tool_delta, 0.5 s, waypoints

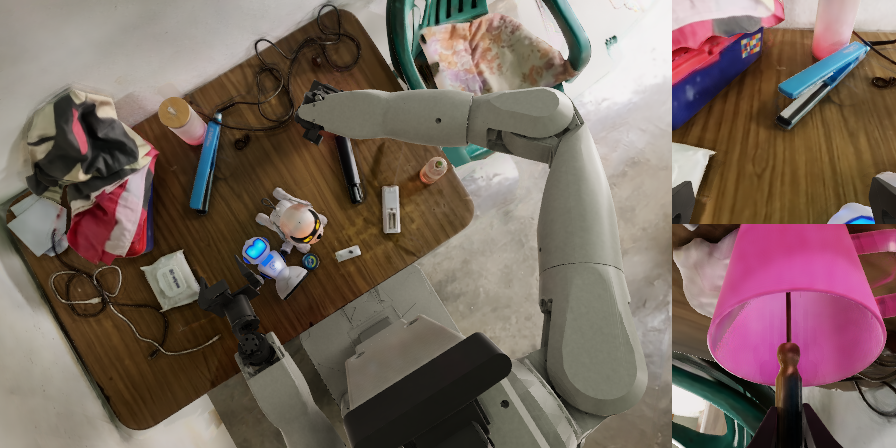R 2 1186 408, 23 88 42, -88 0 48, 12. L -266 1147 -10, -47 41 78, 85 -3 52, 90. Camera 1314, 0 100 8, 100 0 0

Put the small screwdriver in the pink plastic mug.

R511500515500500501488 L500500500500500500499
